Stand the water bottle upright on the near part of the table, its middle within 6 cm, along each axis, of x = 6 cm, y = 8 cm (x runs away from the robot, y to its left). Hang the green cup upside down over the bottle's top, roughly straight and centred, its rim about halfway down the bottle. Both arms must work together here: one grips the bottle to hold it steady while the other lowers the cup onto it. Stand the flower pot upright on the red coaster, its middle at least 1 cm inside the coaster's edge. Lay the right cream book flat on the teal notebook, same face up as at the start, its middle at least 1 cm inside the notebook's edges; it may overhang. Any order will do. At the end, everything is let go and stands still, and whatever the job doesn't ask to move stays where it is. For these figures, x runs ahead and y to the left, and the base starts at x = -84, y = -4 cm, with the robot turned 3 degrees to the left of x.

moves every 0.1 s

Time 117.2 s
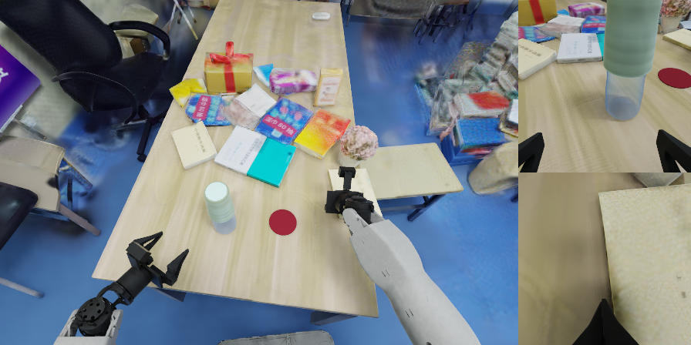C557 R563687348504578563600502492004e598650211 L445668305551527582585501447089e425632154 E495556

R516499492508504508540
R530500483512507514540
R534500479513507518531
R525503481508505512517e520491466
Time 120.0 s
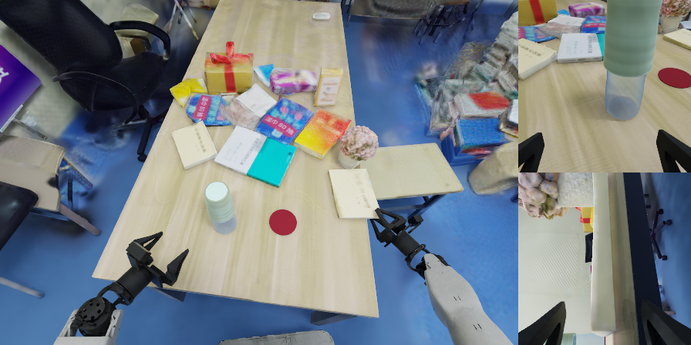C557 R596700339443501582500600500059e610645202 L445668305551527582585501447089e425632154 E495556

R498501501
R498502500 L500502500
R498502500
R498501501
R498501500
R498502500
R499502500
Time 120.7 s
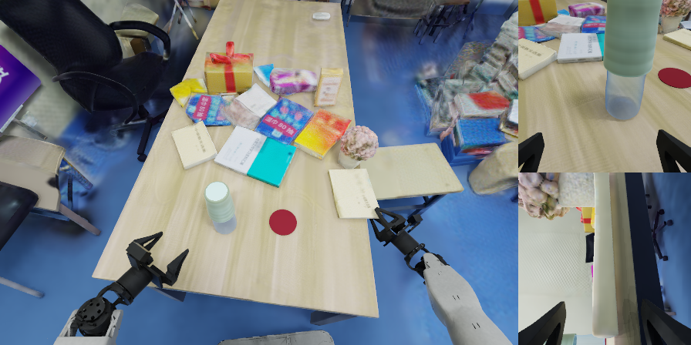C557 R595700340443500582500600500059e610645202 L445668305551527582585501447089e425632154 E495556

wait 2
R501502500
R501502500
R500502500500500500460
R500501500500500500460
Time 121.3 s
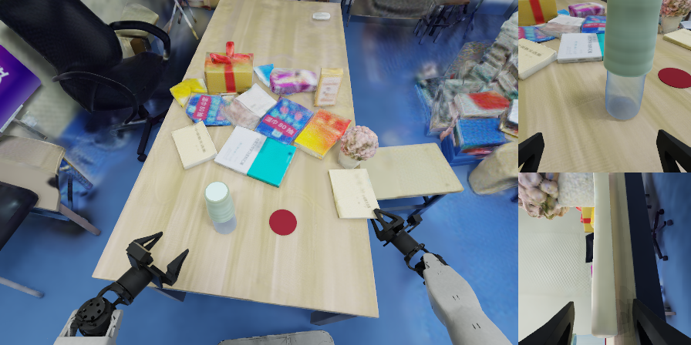C557 R595700340443500582500600500035e610645202 L445668305551527582585501447089e425632154 E495556

R500502500500500500460
R501502500500500500476
R501502500500500500485
R500502500500500500485
R500501500500500500485
hold
R500502500
R500503500
R500503500
R499492495
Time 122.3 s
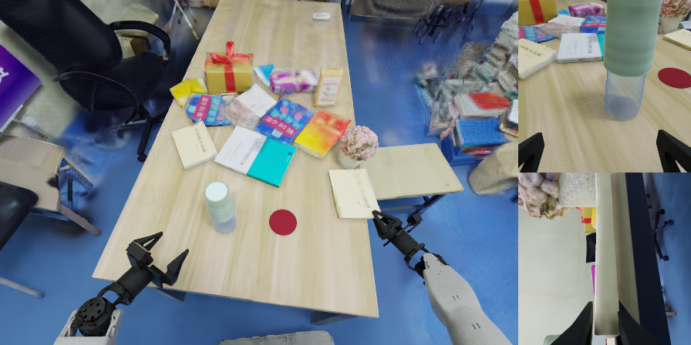C557 R595700340444500583500600500016e610645201 L445668305551527582585501447089e425632154 E495556

R498483489
R489478483
R483473483
R469468488502499502490
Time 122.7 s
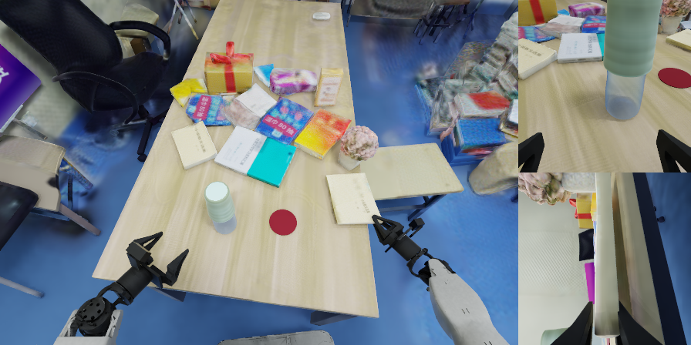C557 R590695333443506582504600495016e609644192 L445668305551527582585501447089e425632154 E495556

R461465494502499502490e492500480
R457467505502499502490e489504491 L500502500
R457471513502499502490
R456480526502499502490
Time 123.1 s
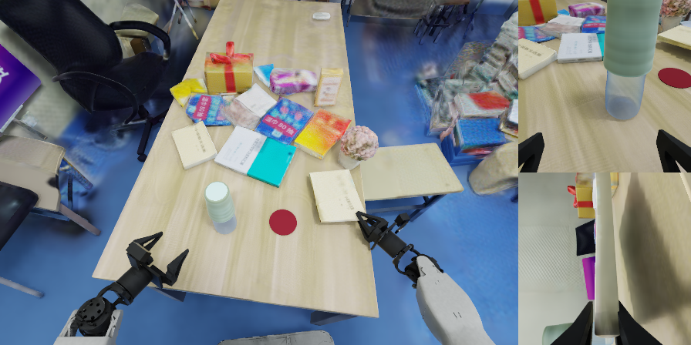C557 R575688334442510581506600492016e604645189 L445668305551527582585501447089e425632154 E495556

R455481538503499503490
R455482546503498502490
R455482548503498502490
R457484547503499502490
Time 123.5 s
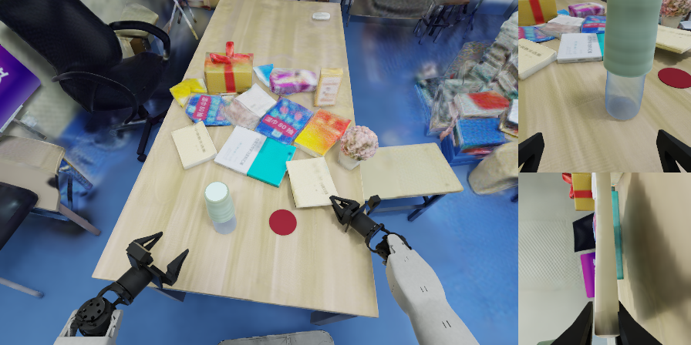C557 R558687346439511578507599491016e597649200 L445668305551527582585501447089e425632154 E495556

R456485546503499501490
R455485546502499501490e466510543 L501502500
R453484546502498502490e464507544
R452482544502498503490
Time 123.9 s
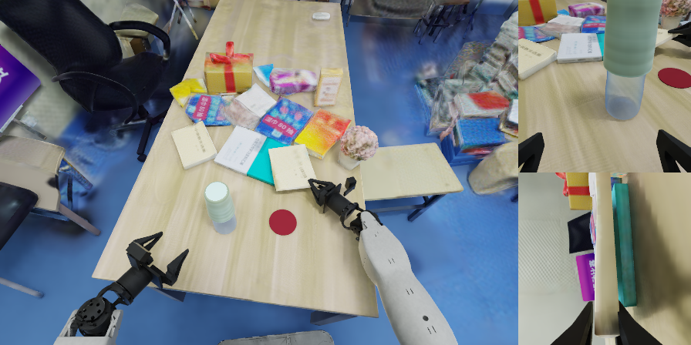C557 R543687362439514578509599489016e586652215 L445668305551527582585501447089e425632154 E495556

R456482543502498502490 L500502500
R467487534503499502490
R477491526503500502490 L500502500
R489500515503500503490
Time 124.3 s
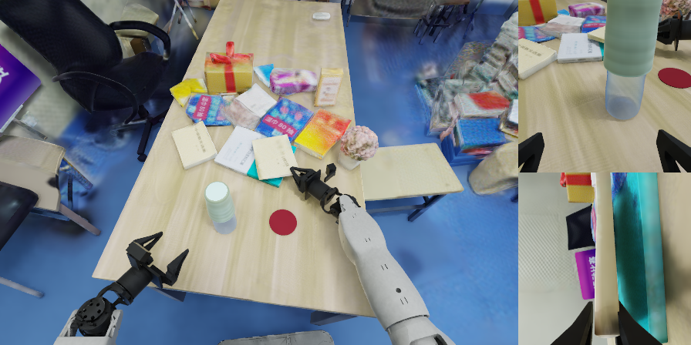C557 R528686374436515576510599489016e578652228 L445668305551527582585501447089e425632154 E495556

R496508508502500502490
R499508505
R500508504
R500505504
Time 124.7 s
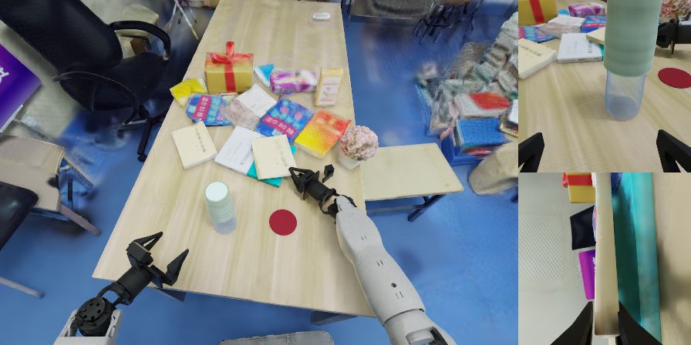C557 R527688376436511576507599491016e577652231 L445668305551527582585501447089e425632154 E495556

R501502503
R501500503
R501500503
R501500503
R501500503
R501500502
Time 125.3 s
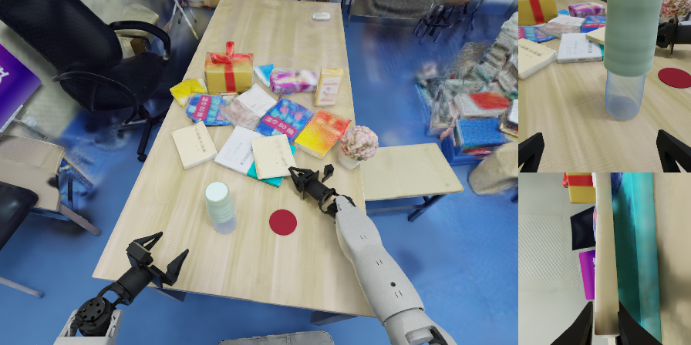C557 R527688376436511576507599491016e577652231 L445668305551527582585501447089e425632154 E495556

hold
hold
L500502500
L500502500
hold
L500502500
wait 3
R499502501499500500540
R499504501498500499540
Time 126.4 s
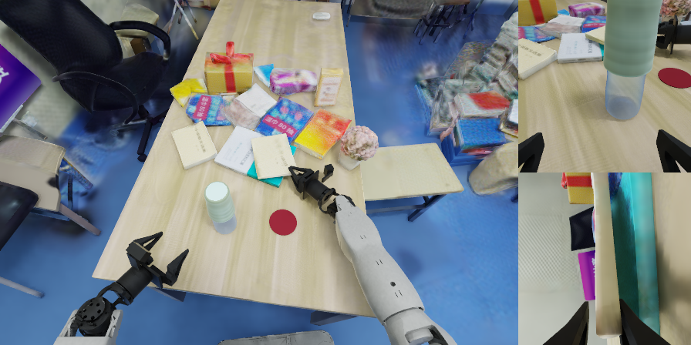C557 R527689376436513576509599490033e577652231 L445668305551527582585501447089e425632154 E495556

R498504502496500497540
R496504502495500496540
R494502504495500496532
R495504503494500496519
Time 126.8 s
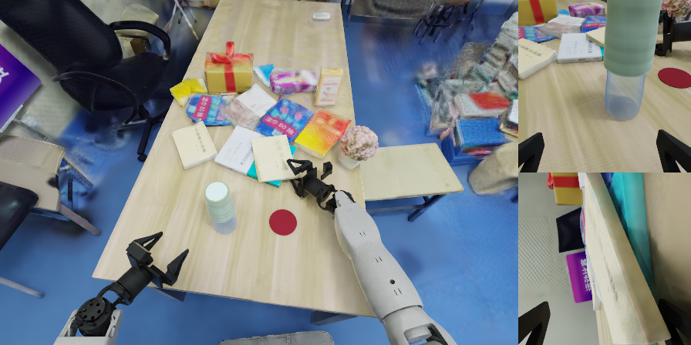C557 R526690378438522575515598484087e576651232 L445668305551527582585501447089e425632154 E495556

R496506501495499497505
R497505500497499498500
R498505499 L500502500
R498505498
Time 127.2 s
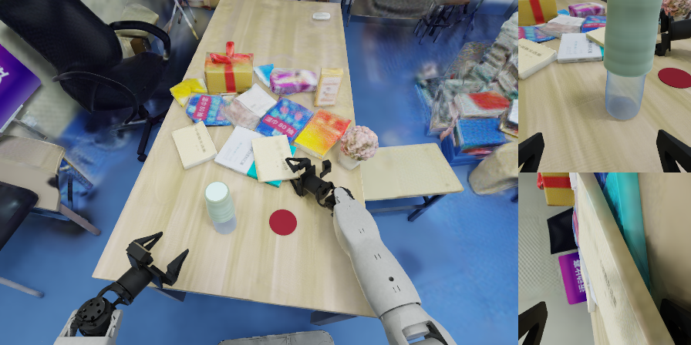C557 R526690379438526574517597481089e575651233 L445668305551527582585501447089e425632154 E495556

R498504498
R498504498
R498504497
R499504498
R499503499
R499503499
R500503499
R500503499
R500502500
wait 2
R500502500
R500502500
R500502500
R500502500
R503506495 L500502499
R506508492499501500500
R512507484
R518507478
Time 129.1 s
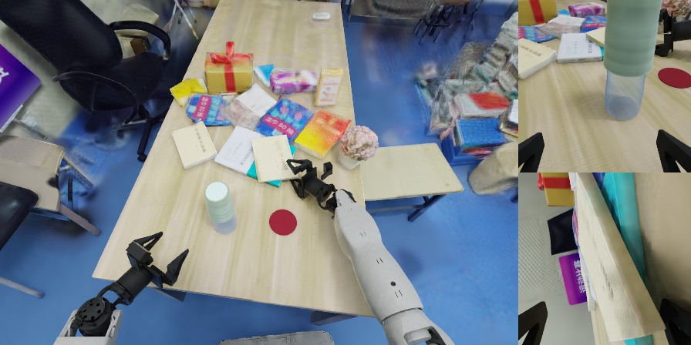C557 R527690375439526575516597480089e576652230 L445668305551527582585501447089e425632154 E495556

R522502473
R525497472
R524491476503499497500
R519487479506497495500
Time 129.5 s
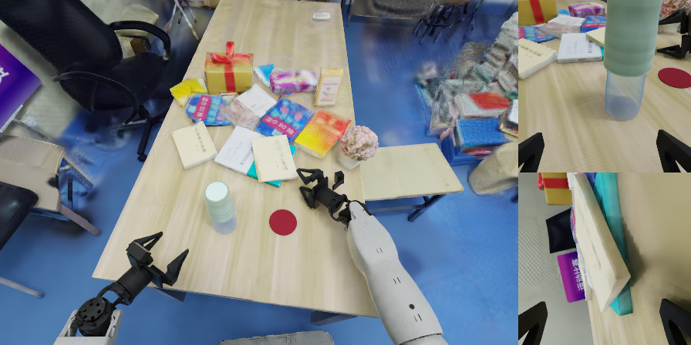C557 R535689365439527575519596481089e582652220 L445668305551527582585501447089e425632154 E495556

R520485485510496492500 L500502500
R523484489513496490500
R534493494515495486500
R543500498517495484500
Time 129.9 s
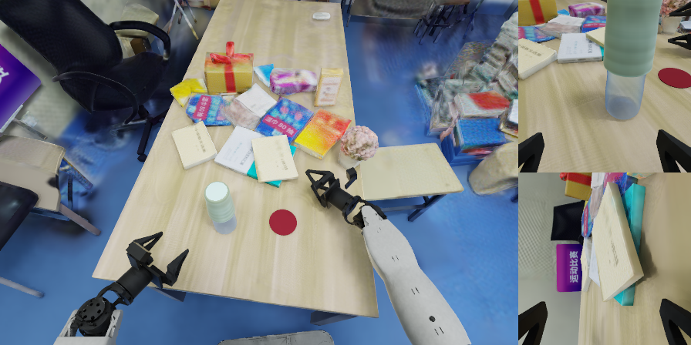C557 R544682362437521575533594502089e594651216 L445668305551527582585501447089e425632154 E495556

R557504502520494480500e547490503
R564505503522494477500e549487505
R568504504523495476500
R568504503523494475500
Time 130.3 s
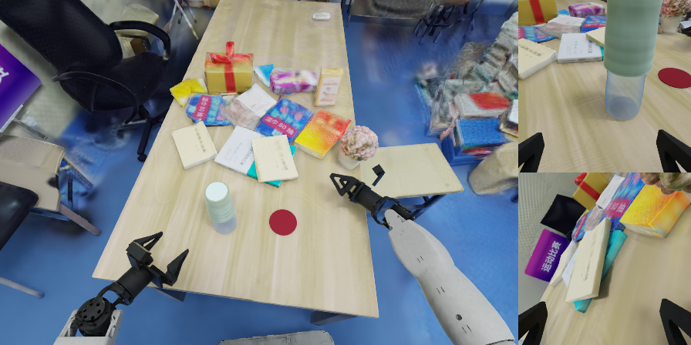C557 R567682364437515576558574533089e612645218 L445668305551527582585501447089e425632154 E495556

R568504503523494475500
R567503504524495476500
R564502505524496476500
R560502506524496476500
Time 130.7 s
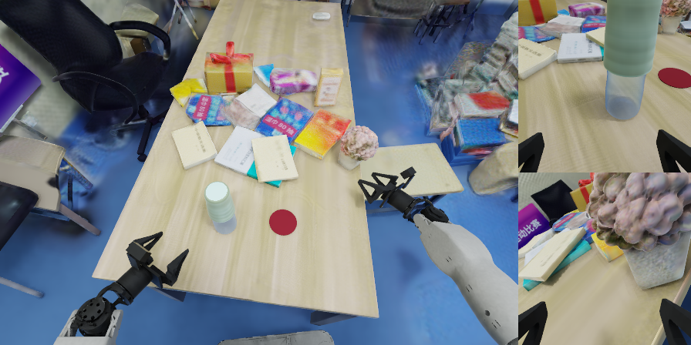C557 R590683365437512576573541555089e625639220 L445668305551527582585501447089e425632154 E495556

R549503507521496479500
R541504509518497483500
R523503512513498488500e498501517
R511503515509499492500e493503518
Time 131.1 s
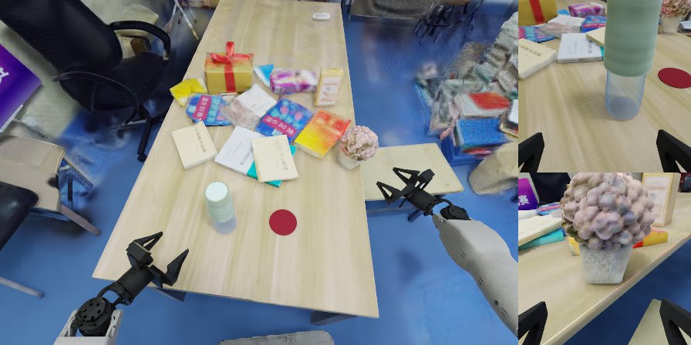C557 R608685368437508577577504563089e629635227 L445668305551527582585501447089e425632154 E495556

R494505516504499497500
R485504517
R489501512
R495499505
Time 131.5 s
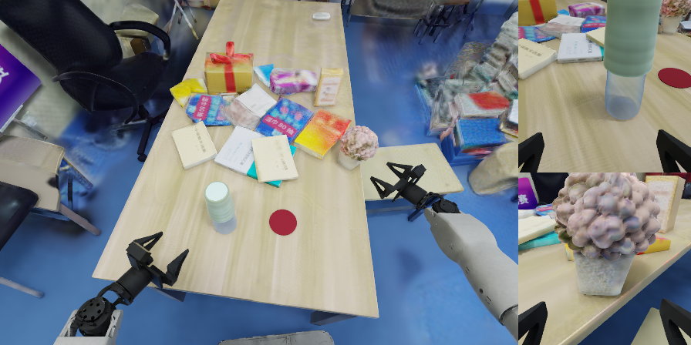C557 R604685373436506576577501564089e625637233 L445668305551527582585501447089e425632154 E495556

hold
R500502499
R500502499
R501502499
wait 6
R500502500
hold
R493504507501502499500
R485506514501505499500
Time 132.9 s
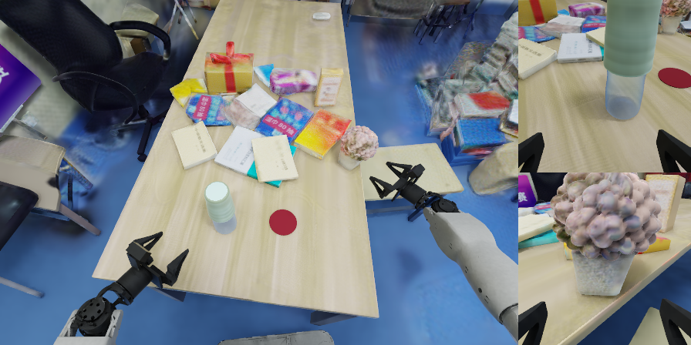C557 R604686374437508578578499563089e624637234 L445668305551527582585501447089e425632154 E495556

R478506521501506500500
R471505524501504501500
R473501524
R480498524
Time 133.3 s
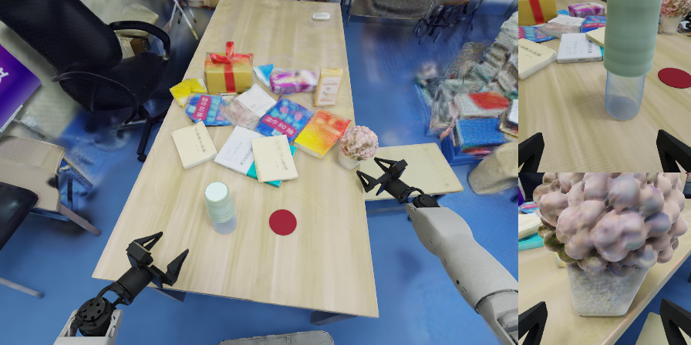C557 R596688381441508580580499559089e618639238 L445668305551527582585501447089e425632154 E495556

R486499520
R489499518
R489499517
R488500517
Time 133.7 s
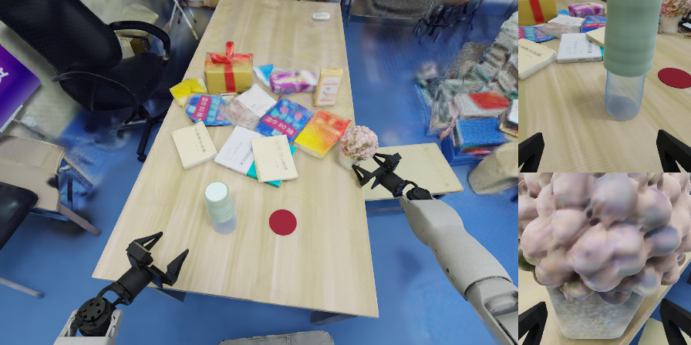C557 R593688388441508581581499559089e615639244 L445668305551527582585501447089e425632154 E495556

R484501516
R485500516
R490499511
R495498506
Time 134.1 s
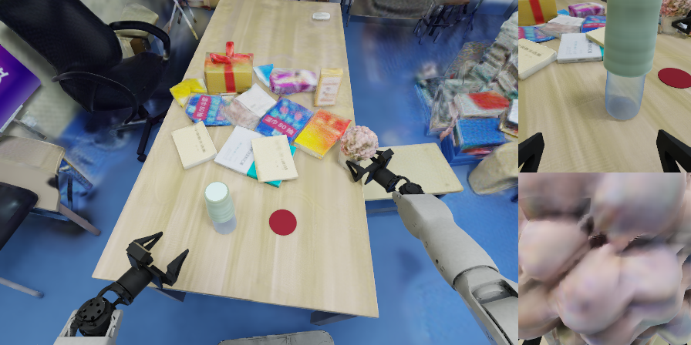C557 R589689393441508581581499559089e611639250 L445668305551527582585501447089e425632154 E495556

R497499503
R498500502
R498501501
R498500501
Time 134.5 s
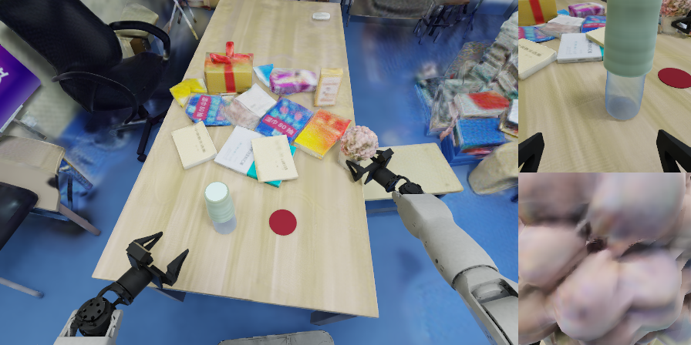C557 R589689393441508581581499559089e611639250 L445668305551527582585501447089e425632154 E495556

R498500501
hold
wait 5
R500502500500500500460
R500502500500500500460
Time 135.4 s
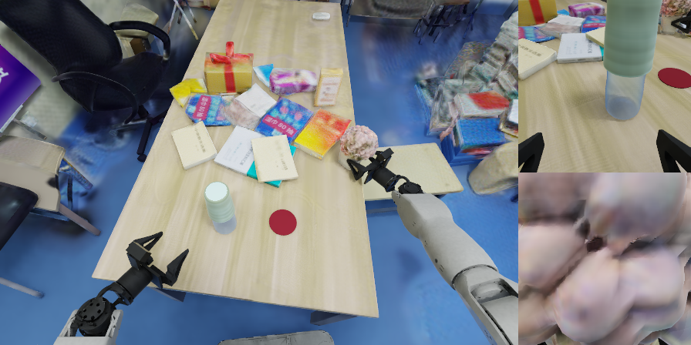C557 R589689393441508581581499559076e611639250 L445668305551527582585501447089e425632154 E495556

R500502500500500500460
R500502500500500500460
R500502500500500500460
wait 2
R499490499
